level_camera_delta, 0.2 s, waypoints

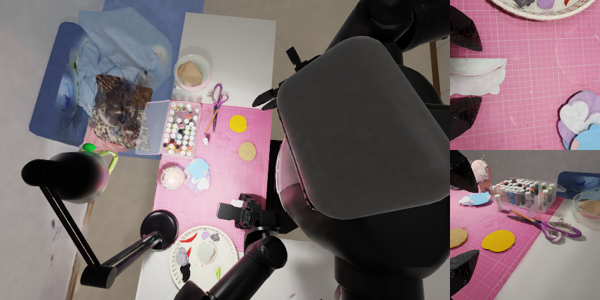R 124 770 316, -77 58 -26, 55 82 19, 85. L 53 873 -72, -25 97 5, 20 0 98, 69. Camera 882, 0 98 19, 100 0 0

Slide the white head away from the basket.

R500500500500500500501 L500505500500500500501
